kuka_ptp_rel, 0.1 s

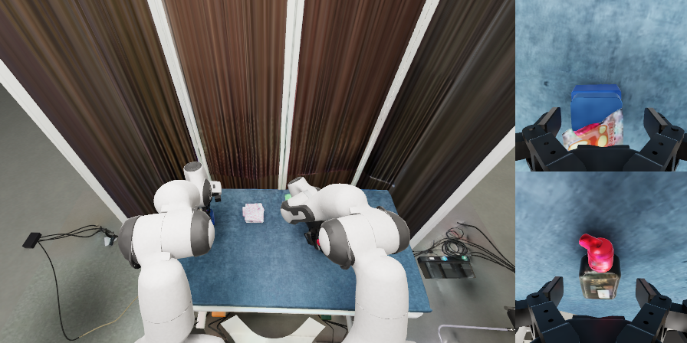R joints 7 37 4 -107 -23 106 -62, 479 -230 46, -48 -43 -76, 68 -73 -1, 75. L joints 2 29 4 -114 -5 141 42, 603 313 80, -2 -3 -100, -98 -22 3, 85. Camera -62 28 1162, 65 4 -76, 4 -100 -2

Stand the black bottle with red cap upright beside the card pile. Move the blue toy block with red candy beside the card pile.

R: PTP_REL {A1 -0.14, A2 0.15, A3 -0.17, A4 -0.76, A5 -0.25, A6 0.93, A7 0.16}
L: PTP_REL {A1 0.23, A2 1.10, A3 -0.20, A4 0.14, A5 -0.39, A6 1.03, A7 0.44}
L: GRIP(85.0)
